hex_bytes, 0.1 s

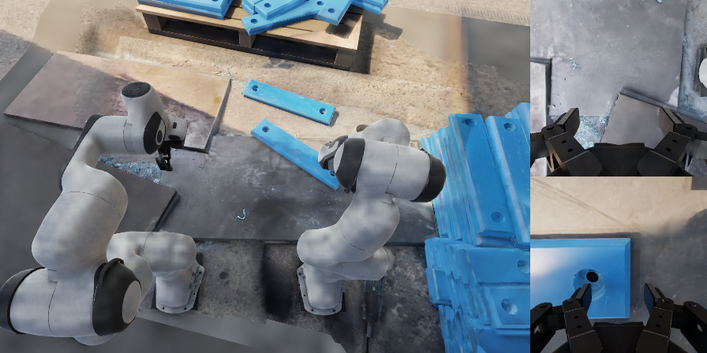R 356 1100 573, 0 100 1, 78 0 -63, 58. L -311 849 505, -1 100 0, -4 0 -100, 85. Camera 1160, 1 89 45, 100 -2 0

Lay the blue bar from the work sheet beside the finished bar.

800800800800800800512800800800800800800000
